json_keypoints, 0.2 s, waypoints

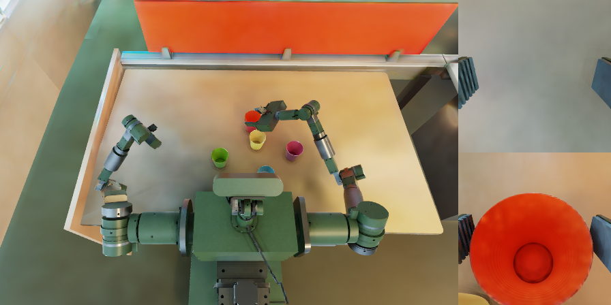R 582 -74 104, 39 67 -64, 86 -50 0, 86. L 471 399 89, 30 -2 -95, -66 -73 -19, 86. Camera -179 43 1197, 46 0 -89, 0 -100 1
{"right": {"points": [535.4, -153.7, 180.5, 536.2, -47.2, 103.9, 627.7, -100.6, 103.9]}, "left": {"points": [434.3, 402.0, 202.8, 435.8, 360.7, 78.3, 505.7, 437.7, 98.7]}}

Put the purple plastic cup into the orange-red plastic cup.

{"right": {"points": [528.6, -162.5, 197.3, 529.0, -56.0, 120.8, 620.5, -109.5, 120.2]}, "left": {"points": [434.3, 402.1, 202.8, 436.1, 361.0, 78.5, 505.4, 437.4, 98.6]}}
